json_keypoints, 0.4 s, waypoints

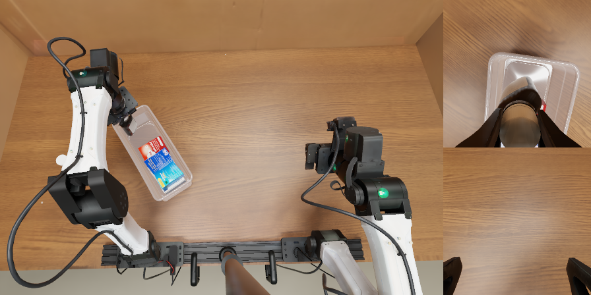R 253 -248 234, 63 0 -77, 0 -100 0, 94. L 395 316 181, 17 16 -97, 64 -77 -2, 30. Camera 23 29 900, 34 -1 -94, -3 -100 -1
{"right": {"points": [176.7, -248.2, 327.2, 252.7, -190.9, 234.5, 252.9, -305.2, 234.4]}, "left": {"points": [374.2, 297.0, 298.0, 410.5, 297.3, 180.9, 378.6, 335.6, 181.8]}}

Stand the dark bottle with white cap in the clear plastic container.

{"right": {"points": [175.8, -248.0, 326.4, 252.9, -190.5, 234.4, 252.7, -305.5, 234.3]}, "left": {"points": [372.9, 297.7, 227.6, 408.1, 300.0, 110.8, 379.9, 333.9, 111.4]}}
